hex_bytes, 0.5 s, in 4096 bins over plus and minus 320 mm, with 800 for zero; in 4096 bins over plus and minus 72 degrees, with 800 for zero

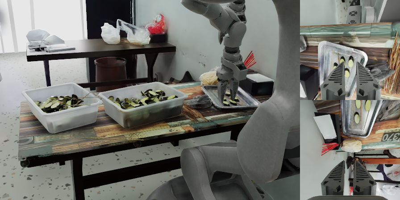R 381 279 1579, -4 84 54, -97 9 -21, 39. L 346 494 1307, 6 97 23, -93 14 -33, 48. Camera 534, 0 36 93, 100 0 0

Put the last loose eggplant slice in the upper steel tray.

800800800800800800AA07C098455A79D88580C7F5
